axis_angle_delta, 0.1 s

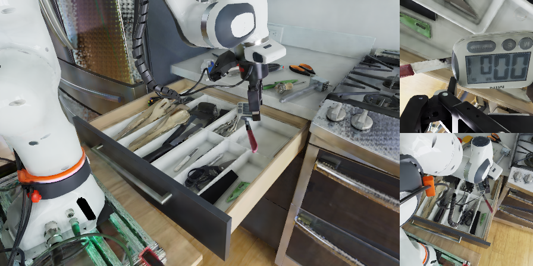R 504 -168 34, 12 -15 -98, 86 51 2, 85. Camera -63 -514 412, 56 59 -57, 72 -70 -2

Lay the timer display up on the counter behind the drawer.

position: 1.9 1.4 4.4; rotation: -0.05 0.08 1.00 14.1; gripper: 4.4
